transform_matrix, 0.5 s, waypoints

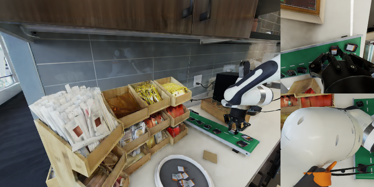R 372 -311 51, 0 0 -100, -97 24 0, 36. Camera 167 491 528, 81 -49 -32, -53 -85 -4
matrix: -0.238 -0.971 -0.002 0.372 -0.971 0.238 0.001 -0.311 0.000 0.002 -1.000 0.051; gripper: 0.036

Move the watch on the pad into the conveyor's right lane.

matrix: -0.239 -0.971 0.000 0.372 -0.971 0.239 -0.001 -0.311 0.001 0.000 -1.000 0.053; gripper: 0.049
